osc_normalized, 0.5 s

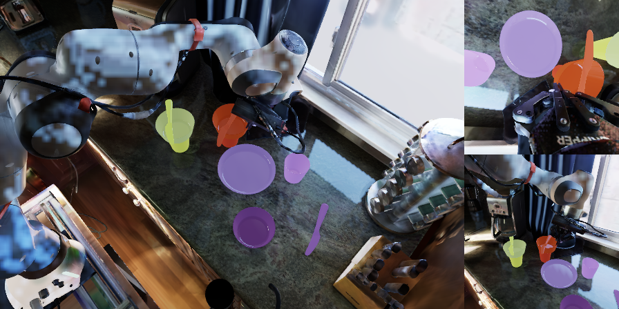R 649 -129 141, -9 23 -97, -37 90 24, 2. Camera 198 -519 921, 37 38 -85, 72 -69 0

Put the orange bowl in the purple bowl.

[-0.294, -0.462, 0.117, -0.005, -0.005, 0.001, 0.99]
